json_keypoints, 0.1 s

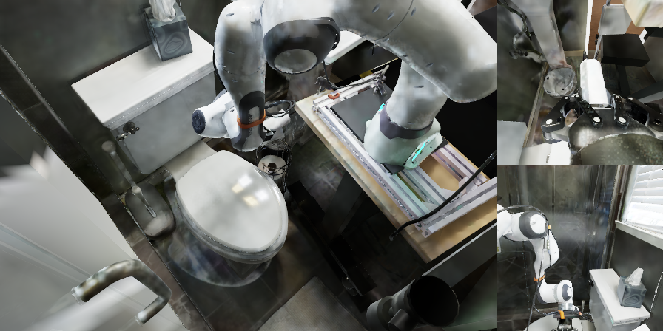R 183 -339 245, -76 -10 -64, -13 99 0, 58. Camera 601 274 1161, -26 -46 -85, -87 48 0
{"arm": {"points": [274.2, -327.0, 321.9, 187.8, -377.2, 244.9, 178.0, -300.2, 244.9]}}

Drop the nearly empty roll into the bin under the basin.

{"arm": {"points": [274.3, -327.1, 321.7, 185.4, -357.3, 244.6, 180.7, -319.9, 244.6]}}
